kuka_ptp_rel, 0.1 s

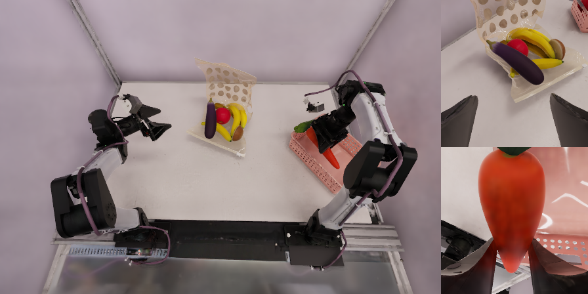R joints -11 101 93 -83 -11 -42, 284 -350 148, 1 19 -98, 52 -84 -16, 32. L joints 15 80 38 43 69 -1, 361 242 216, 60 -80 -1, -80 -60 1, 80. Camera -121 16 838, 50 2 -87, 2 -100 -1

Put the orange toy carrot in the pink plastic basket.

R: PTP_REL {A1 -0.71, A2 0.67, A3 -0.62, A4 0.97, A5 0.31, A6 -1.20}
R: GRIP(0.0)
L: GRIP(80.0)
